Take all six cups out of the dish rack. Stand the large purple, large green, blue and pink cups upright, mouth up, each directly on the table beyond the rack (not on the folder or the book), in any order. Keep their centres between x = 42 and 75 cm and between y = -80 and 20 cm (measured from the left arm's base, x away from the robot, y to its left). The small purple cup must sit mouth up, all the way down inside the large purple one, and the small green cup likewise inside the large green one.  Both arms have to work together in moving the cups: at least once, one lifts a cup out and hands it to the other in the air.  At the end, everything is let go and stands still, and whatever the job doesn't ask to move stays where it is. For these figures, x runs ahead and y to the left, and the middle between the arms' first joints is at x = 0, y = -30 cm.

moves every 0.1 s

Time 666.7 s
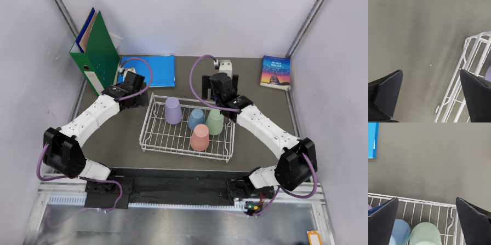C562 R535687391503547588600497499087 L442703384482576563598507520086

R500496501499499506500 L507489497500501500500
R500491501498498513500 L514478494500503500500
R499487501496497522500 L528461490501508499500
R498481501496497529500 L539446487502513498500
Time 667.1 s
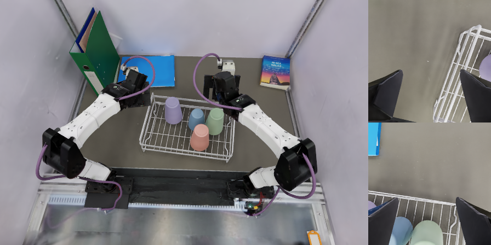C562 R536690391497551586600505500087 L447697382486576564599506515086

R494474500497496535500 L550443481502517498500
R490467500498494538500 L556446474500520499500
R488465501498493540500 L564458468499522500500
R487465501498493540500 L567466466498523501500
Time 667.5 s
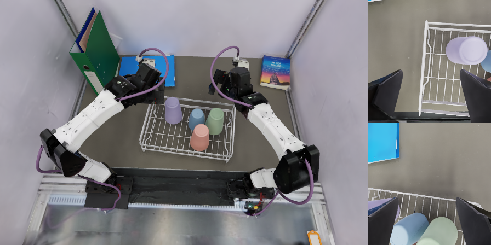C562 R538687392480553582593536499087 L467680375504573568600503491086

R485464501498493540500 L570478465498523501500
R484461501500492540500 L571484466499522500500
R485460502500492541500 L573494466500521499500
R487461503501493540500 L575501466500521498500
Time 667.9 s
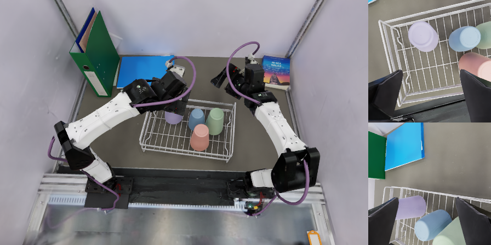C562 R538683393464548580578562498087 L488676364519574565595504468086

R488465502500492540500 L572510470501521498500
R488469502499492539500 L571515475502520496500
R489470503498492539500 L563518481502518494500
R490472505498492538500 L557520485503516493500
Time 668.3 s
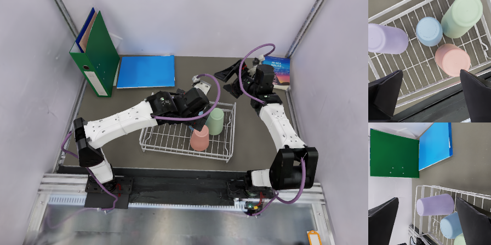C562 R537677394445532578548588498087 L509683352532575557585504448086

R491474505499492533500 L545522490503511495500
R493473505500493528500 L538522492502508495500
R494474503502494519500 L528513497502505495500
R495478501503496512500 L518505500502503496500
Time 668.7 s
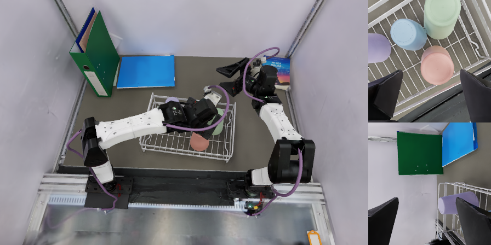C562 R536673396436520575525597496087 L517691349537575555581503441086

R497484500503497507500 L512497502502502496500
R498489500503498504500 L510496501502501496500
R499492500503498503500 L508497501502501497500
R499494501503499502500 L508497501502501497500
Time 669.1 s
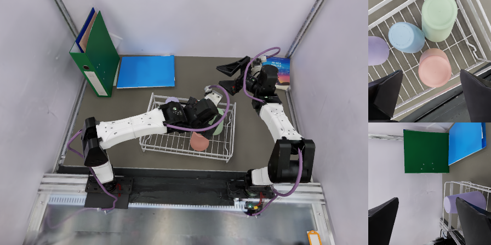C562 R535670396434516574522598498087 L518690349539574555581501441086

R500495501 L506498500
L504499500
hold
hold
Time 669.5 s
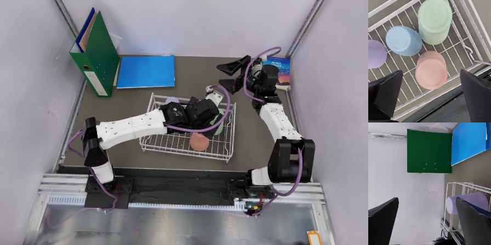C562 R535669396434514574521598500087 L520690349541572556580500440086

R500502500
R500502500 L499502500
hold
hold
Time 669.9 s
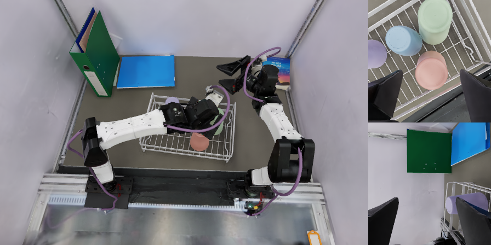C562 R535669396434514574521598500087 L520690349541572556580501440086

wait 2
L499515500
L499526500
L499531500
L502522501
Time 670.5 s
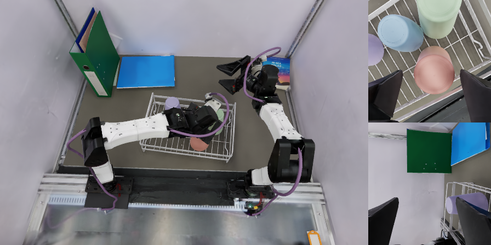C562 R535669396434514574521598500087 L518700348537575554580504440086

L506511503502500495500
L506507503502500495500
L505505503502500495500
L504500503502500496500
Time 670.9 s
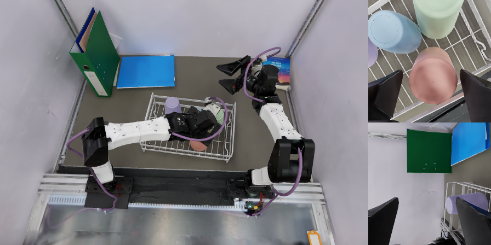C562 R535669396434514574521598500087 L519705349538574555580503440086

L504499502501500496500
L503499502501500497500
L502501502501500497500
L501504501
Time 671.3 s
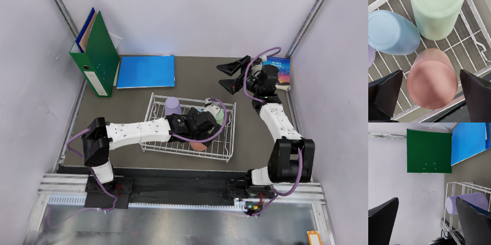C562 R535669396434514574521598500087 L519708349539574555580502440086

L501504501
L502500502
L502496502
L502494502
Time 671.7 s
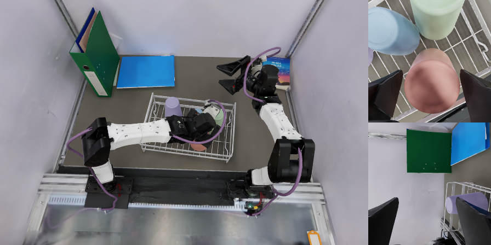C562 R535670396434514574521598500087 L519709349540573555580502440086

L501495502
L501495501
L501495501
L500496501
L500496501
L500496501
L500496501
L500496501
L500496500
L500496500
L500497500
L500496500
L500497499
L500497499
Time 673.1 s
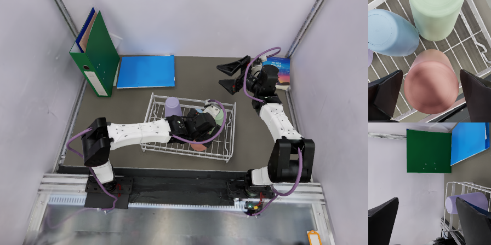C562 R535670396434514574521598500087 L520709349540573555580502440086

L500497500
L500498500
hold
hold
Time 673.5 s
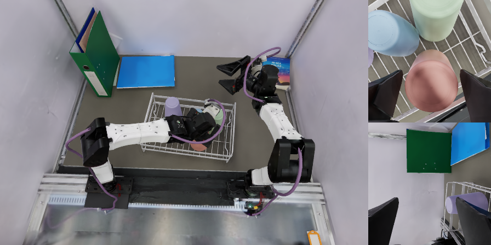C562 R535670396434514574521598500087 L520708349541572556580501440086

hold
R500500500500500500460 L500500500500500500460
R500500500500500500460 L500500500500500500460
R500500500500500500460 L500500500500500500460
